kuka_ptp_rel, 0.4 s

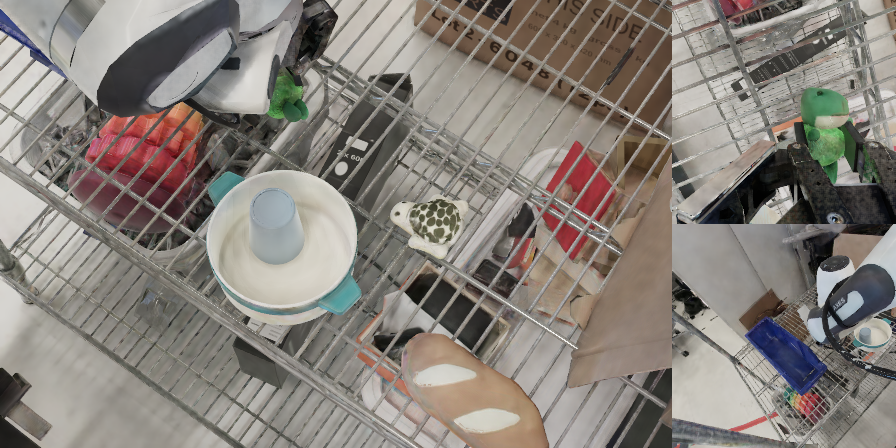R joints 25 51 -15 -97 28 155 98, 701 124 48, 19 5 -98, 95 -28 17, 32. Camera 323 -244 912, 32 26 -91, 62 -78 0

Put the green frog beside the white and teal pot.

PTP_REL {A1 0.20, A2 1.25, A3 0.65, A4 0.10, A5 0.47, A6 1.20, A7 0.45}
GRIP(0.4)
